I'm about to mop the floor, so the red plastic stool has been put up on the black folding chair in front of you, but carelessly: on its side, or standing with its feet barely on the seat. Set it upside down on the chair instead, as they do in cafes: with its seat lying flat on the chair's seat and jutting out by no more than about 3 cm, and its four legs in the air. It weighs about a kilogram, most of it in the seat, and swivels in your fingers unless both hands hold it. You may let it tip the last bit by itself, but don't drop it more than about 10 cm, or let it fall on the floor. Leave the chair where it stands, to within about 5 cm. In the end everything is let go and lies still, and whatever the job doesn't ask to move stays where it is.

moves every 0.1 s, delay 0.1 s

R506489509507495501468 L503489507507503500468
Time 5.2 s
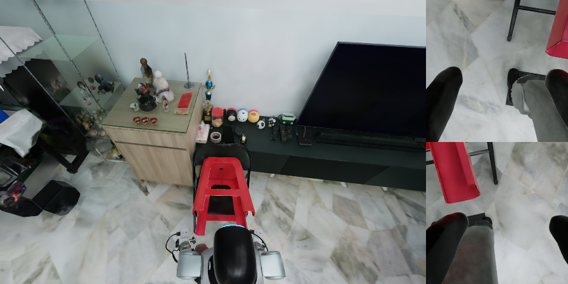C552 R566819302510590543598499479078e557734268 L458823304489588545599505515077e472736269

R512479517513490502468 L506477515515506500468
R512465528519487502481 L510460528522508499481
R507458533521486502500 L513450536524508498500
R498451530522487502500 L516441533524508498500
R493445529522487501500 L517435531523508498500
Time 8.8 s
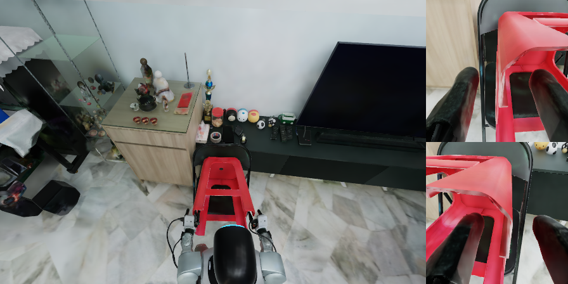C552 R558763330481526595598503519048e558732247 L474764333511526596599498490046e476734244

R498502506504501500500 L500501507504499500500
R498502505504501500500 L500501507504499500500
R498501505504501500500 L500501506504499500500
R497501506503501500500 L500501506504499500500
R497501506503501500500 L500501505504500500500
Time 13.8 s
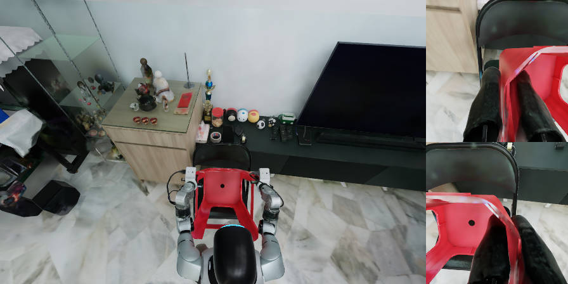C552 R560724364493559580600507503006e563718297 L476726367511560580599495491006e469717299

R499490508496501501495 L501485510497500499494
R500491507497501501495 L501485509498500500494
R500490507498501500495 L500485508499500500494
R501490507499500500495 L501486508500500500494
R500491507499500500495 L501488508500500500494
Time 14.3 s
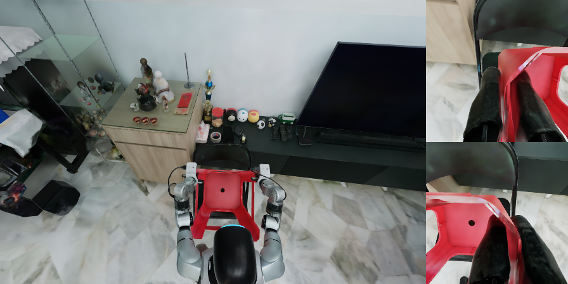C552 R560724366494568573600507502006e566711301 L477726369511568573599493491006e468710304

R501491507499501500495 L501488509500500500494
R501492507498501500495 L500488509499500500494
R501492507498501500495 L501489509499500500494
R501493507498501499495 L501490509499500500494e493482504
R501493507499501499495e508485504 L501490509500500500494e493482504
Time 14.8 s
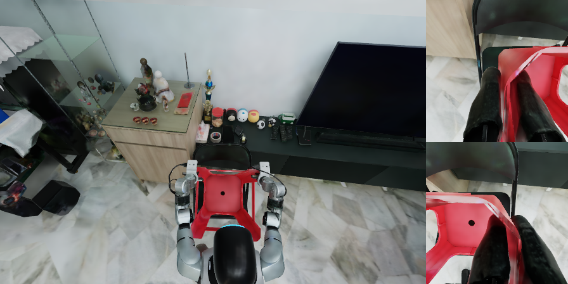C552 R561724368493572569600508501006e567707303 L477726371511572568599493491006e468705306

R501493507498501499495e509484503 L502490509499500499494
R500493506498500500495 L502490508499500499494
R499494506498500500495 L500490507499499499494
R500493505 L500489507
R500492504 L500489505
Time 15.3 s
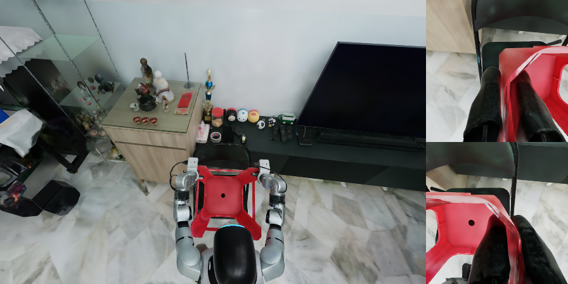C552 R561725369494576565600508501006e569702304 L478726373511576564599493492006e467699307

R500491503 L500488505503500499494
R500491502 L500487505503500499494
R500491502 L500488504503500500494
R500491502 L499488504504500499494
R500491503 L500488504504500499494
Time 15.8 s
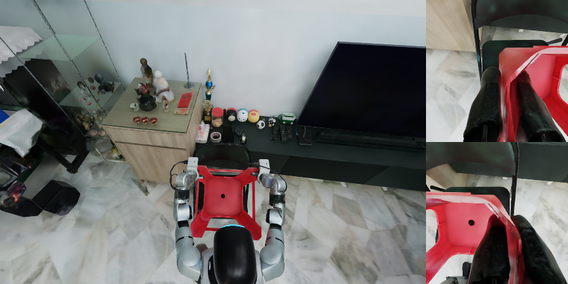C552 R561725369493576564600508501006e569701305 L478727373511577563599493492006e467698308

R500493503 L500489505504500499494
R501495502 L500492504503499499494
R501497501 L501494503
L501496502
L501497502
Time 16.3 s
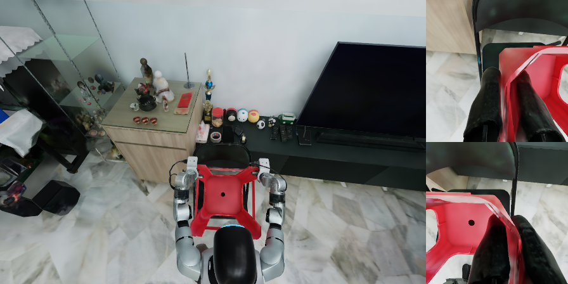C552 R561723370493575566600507501006e569701305 L477725373511576564599493492006e467698308

L501498501
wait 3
R500503499 L501501501
R500504499499501500495 L501503501499501500494
R500505499498500500495 L501505501
R500507499 L500507500
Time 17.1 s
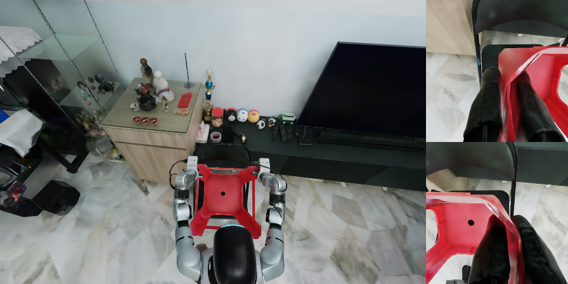C552 R561723370494575566600507501006e569701305 L478724374511575565599492492006e467698308

R499508499 L500507499
R499508499498500500495 L500507499498500500494
R499508498 L500507499
R500507498e506498498 L500507499
R499505499e506497498 L500505499e496498499
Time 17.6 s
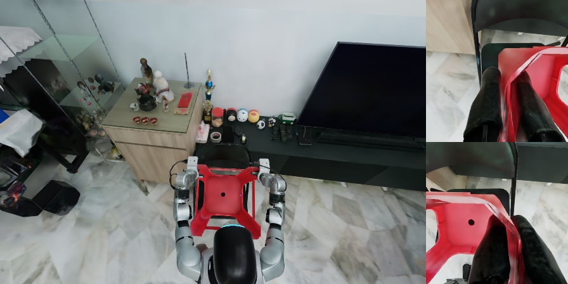C552 R561724370494576565600508500006e569701305 L478726374511576564599492492006e467698308

R499505499 L500504499e496497499
R498505498 L499504498
R500504498 L500504498
R499502499 L500503499
R499502499 L499502499
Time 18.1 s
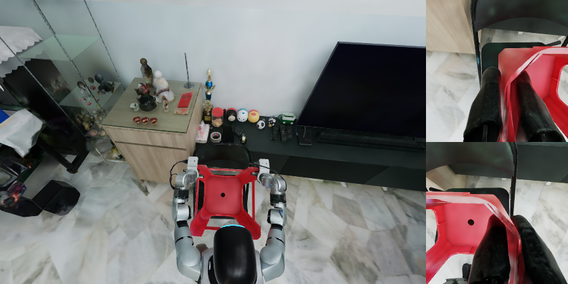C552 R561725370494576565600507500006e570701304 L478726374511576564599492492006e466697307

R500502499 L499502499
L499502499
L499502499
hold
R499501500499500500506 L499501499499500501526
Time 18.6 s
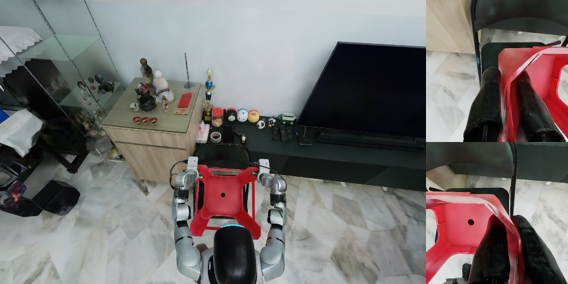C552 R562725370494576565600507500006e570701304 L478726374511576564599492492006e466697307

L499501500499500501526
L499504498498500501519
L499513493495501501500
L501511494496501501500
L502507496497501501500
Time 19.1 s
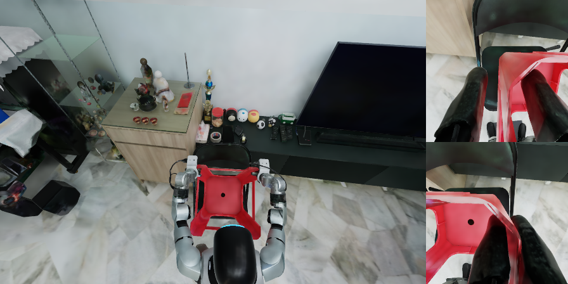C552 R562725370495576564600507500006e570701304 L477725375511574566599492493031e466697307

L501503498
R500502503 L501498495501501500500
R500502506498500500500 L500493492503500500500
R500503509 L500487490504500498500
R500504509497500500500 L501484489505501498500
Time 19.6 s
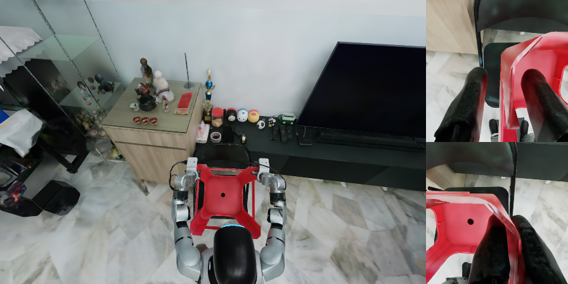C552 R562725371495577563600507499006e570699305 L477725372510575565600494492031e465699307

R501504509 L501485489505501498500
R501505510 L501485490505501498500e493507495
R501505511 L500484491506501498500e491505495
R501505512499500501500 L502484490506501497500
R501506513 L504484490507502497500
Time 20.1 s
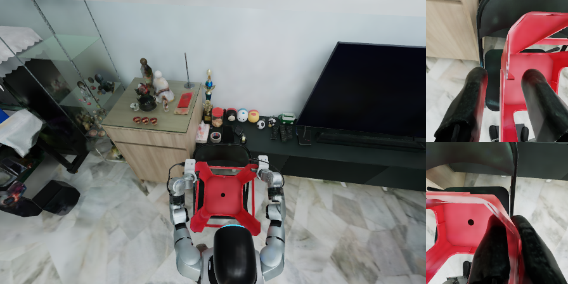C552 R562726376495579561600507499006e567692308 L476719368510570571599494492031e463703305

R501506512 L500485491507501498500
R501505514504500499500 L498486494507501498500
R502504517510500498500e497506501 L497485497508501498500
R500502519513500498500 L495485498509500498500e483501491
R498499515511500499500 L496489498507500498500e482500491
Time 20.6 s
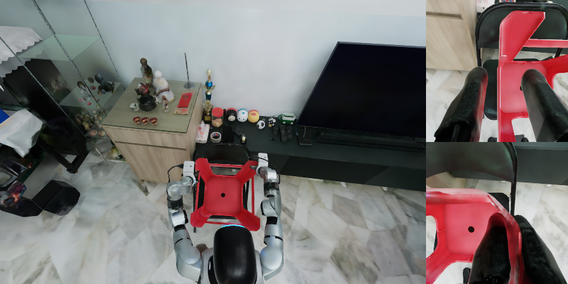C552 R562728381495576565600508499006e561687310 L475713366512561578599493490031e461705303

R498498512510500499500 L498490499506501498500
R498498511510500499500 L500492500506502497500
R498497511511500500500 L493492500507500498500
R498497510509500500506 L490492501507499499500e483499488
R498497510509500500500 L490490501507499498500e481496488
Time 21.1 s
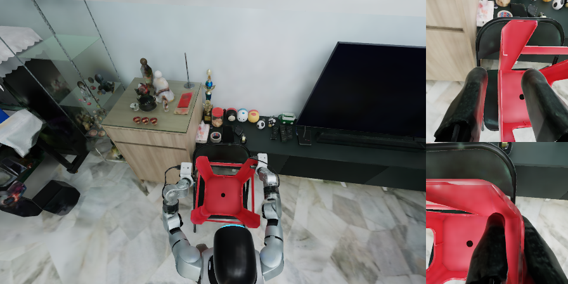C552 R562728385495569573600507499008e563693309 L474710365515554583599492488031e456706300

R499497509508500500500 L493492501505499498500
R498497509508500500500 L500495500504501497500
R498496509509500500500 L497496500504500498500
R499495509510500500500 L494496501503500499500
R499495509510500499506 L493495502503499499500e492497494
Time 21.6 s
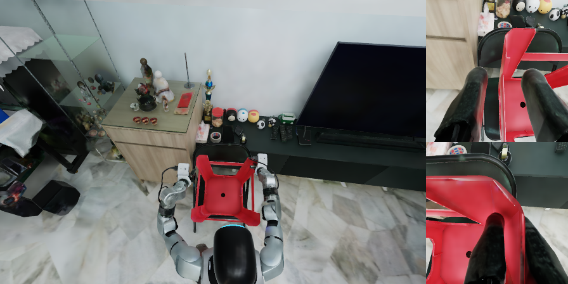C552 R562729388496561579600508499009e564696308 L472707365515547587599492487031e451705296

R498494509509500500500 L492496501502498499500e492497494
R498494509509500500500 L495498501502498499500
R499494508509500500500 L499499500
R498493508509500500500 L496498500502500498500
R498493508509500499500 L495499500
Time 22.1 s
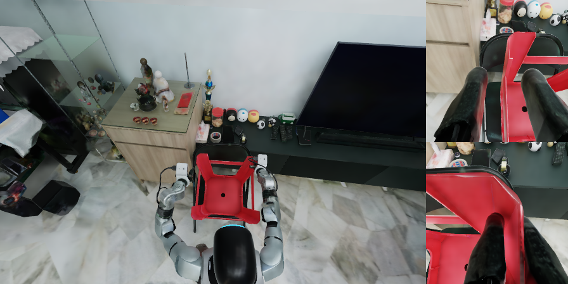C552 R563729390497553585600508499009e564699307 L470705366515544589599492487031e449705295

R498493508510500499500 L495499500
R498493509511500500500 L495498501
R499493509511500500500 L494498501
R499493508511500500500 L494498501
R498493508511500500500 L495499501
